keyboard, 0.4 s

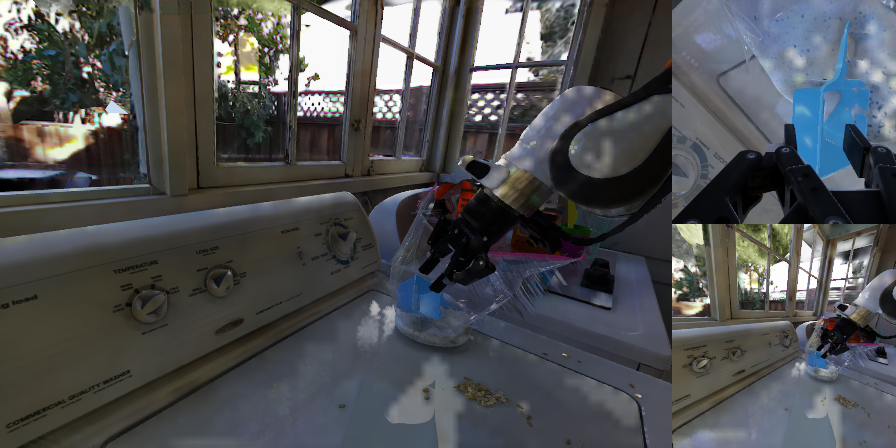R 182 223 520, -47 86 18, 22 31 -92, 42. Camera 313, 2 26 97, 100 -7 0

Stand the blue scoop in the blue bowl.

> a4 f7 w1
